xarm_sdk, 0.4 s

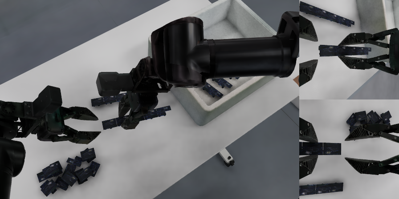R 478 -54 87, 13 40 -91, 95 -31 0, 26. L 503 20 89, -22 -70 -68, -95 30 0, 40. Camera 172 55 834, 38 -25 -89, -55 -84 0
right.set_servo_cartesian([478.5, -53.9, 86.8, -180.0, -25.0, 72.2])
right.set_gripper_position(230)
left.set_servo_cartesian([503.1, 19.6, 89.0, 180.0, -47.1, -107.3])
left.set_gripper_position(357)

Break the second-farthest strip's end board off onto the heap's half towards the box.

right.set_servo_cartesian([478.2, -54.2, 86.8, -180.0, -25.0, 72.2])
right.set_gripper_position(0)
left.set_servo_cartesian([492.0, -14.1, 80.3, 179.9, -47.1, -107.7])
left.set_gripper_position(325)
